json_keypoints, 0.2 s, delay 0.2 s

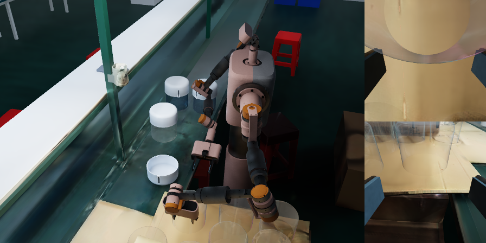R 207 241 123, 13 95 -29, 99 -13 0, 78. L 252 565 120, -5 -33 -94, -99 15 0, 78. Camera 108 1615 1360, 12 -82 -56, -99 -14 0
{"right": {"points": [191.5, 127.2, 157.3, 158.1, 247.4, 122.4, 255.2, 234.6, 122.7]}, "left": {"points": [258.3, 603.7, 233.3, 203.9, 571.7, 120.1, 300.8, 557.4, 120.0]}}

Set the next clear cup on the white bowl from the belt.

{"right": {"points": [192.2, 125.7, 155.9, 158.9, 245.9, 120.8, 256.0, 233.0, 121.1]}, "left": {"points": [256.5, 590.1, 230.1, 200.8, 550.0, 120.2, 297.8, 536.1, 119.8]}}
